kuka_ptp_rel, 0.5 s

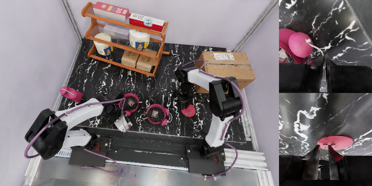R joints 21 115 74 -60 0 0, 254 -208 22, -19 -8 -98, 36 -93 1, 16. L joints -34 72 31 -39 16 99, 172 177 27, 0 -33 -95, -71 66 -23, 5. Camera -114 46 882, 45 2 -89, 7 -100 1

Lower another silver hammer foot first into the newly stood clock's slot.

R: PTP_REL {A1 0.07, A2 0.04, A3 0.01, A4 -0.05, A5 -0.02, A6 0.07}
L: GRIP(0.0)
